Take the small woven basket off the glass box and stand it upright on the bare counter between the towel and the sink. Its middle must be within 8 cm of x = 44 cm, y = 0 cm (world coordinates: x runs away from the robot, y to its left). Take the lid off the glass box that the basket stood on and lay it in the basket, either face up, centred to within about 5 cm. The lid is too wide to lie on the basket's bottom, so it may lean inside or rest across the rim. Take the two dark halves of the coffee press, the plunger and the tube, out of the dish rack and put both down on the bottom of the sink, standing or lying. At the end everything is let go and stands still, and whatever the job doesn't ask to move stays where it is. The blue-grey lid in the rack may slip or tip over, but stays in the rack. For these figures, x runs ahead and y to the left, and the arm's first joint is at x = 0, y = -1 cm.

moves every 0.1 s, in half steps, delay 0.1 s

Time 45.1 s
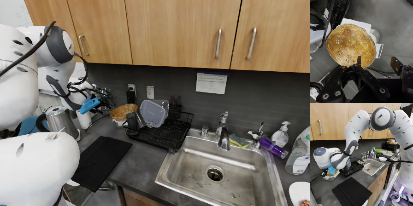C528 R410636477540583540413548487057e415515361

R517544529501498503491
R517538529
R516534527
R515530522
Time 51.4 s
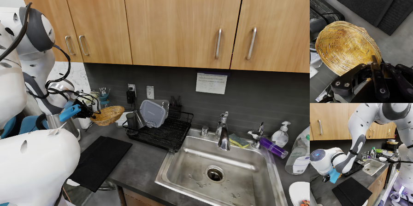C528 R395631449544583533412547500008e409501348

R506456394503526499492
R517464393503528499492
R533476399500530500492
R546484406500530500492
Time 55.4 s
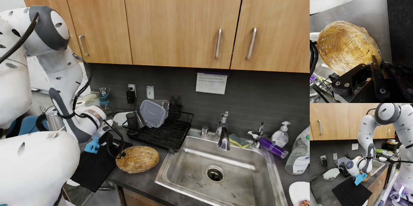C528 R451663402556583497433547557008e418504354

R502502507
hold
hold
hold
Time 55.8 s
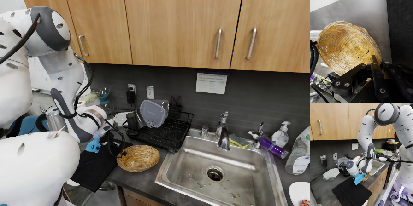C528 R451663403556583497433547558008e418505354

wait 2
R498498499498500499522
R498498499498500499522
R498498499498500499521
R499498497498500499512
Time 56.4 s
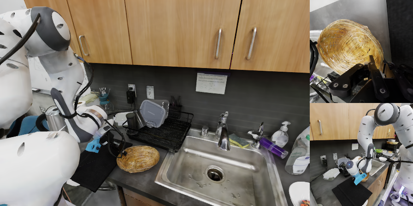C528 R451663403556583498433547558026e418504354

R480460502498500499540
R466422505498502499540
R457384519498502499540
R455356526497500501540
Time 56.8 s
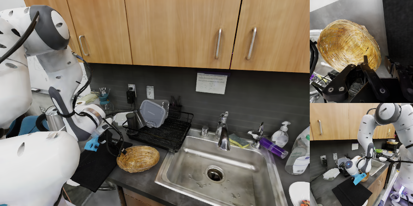C528 R447658405557582498434547558050e419502351

R469382515497500501538
R484418498495500502529
R496460482493500502521
R499486472493502502512
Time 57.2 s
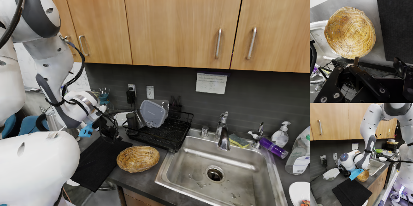C528 R444644410557582500433546559087e420494344

R499496472493502502500
R498496476493502502500
R499494478493502502500
R499492485
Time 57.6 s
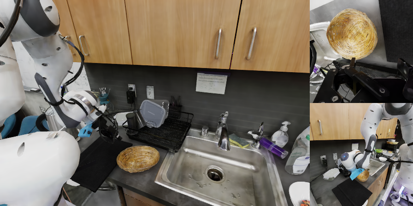C528 R444644409556583498434547558089e421494343

R500490489
R498490493
R499494496
hold
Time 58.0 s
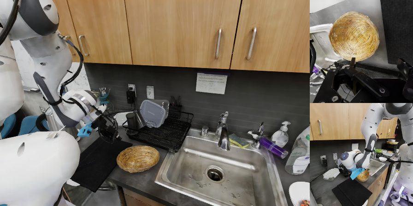C528 R444643407556583497433547558089e421493342

hold
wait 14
R498502506e499502504
R494506511501504503500e499506508
R488510523502508507500e499512515
